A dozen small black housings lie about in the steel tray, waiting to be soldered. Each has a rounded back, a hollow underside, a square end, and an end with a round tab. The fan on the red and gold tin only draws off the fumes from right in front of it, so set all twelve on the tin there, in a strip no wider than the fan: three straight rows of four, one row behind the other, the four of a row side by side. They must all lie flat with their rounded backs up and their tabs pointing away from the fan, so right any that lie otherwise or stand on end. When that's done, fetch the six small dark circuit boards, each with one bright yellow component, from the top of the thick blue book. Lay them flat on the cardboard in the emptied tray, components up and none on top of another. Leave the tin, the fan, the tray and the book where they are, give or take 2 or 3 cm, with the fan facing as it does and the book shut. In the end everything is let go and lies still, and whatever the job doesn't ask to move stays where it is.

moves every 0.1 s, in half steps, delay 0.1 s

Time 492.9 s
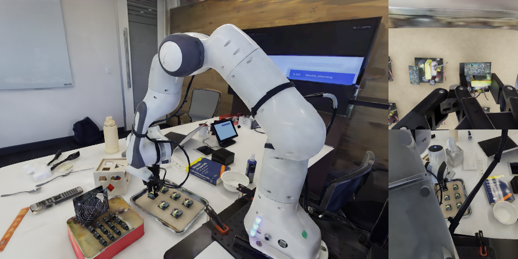C520 R458658436502600498416503555033e498497391

R479528519504508506490
R479528519504508506490
R481526521504508504490
R481522521506508504490
R481518521506508504490
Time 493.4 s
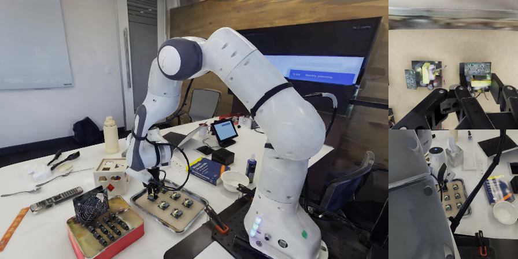C520 R458660436502600498417503555033e497499392

R481514519506508504490
R481512519506508504490
R481512519506508506490
R481510519504508506490
R485510515504506504490
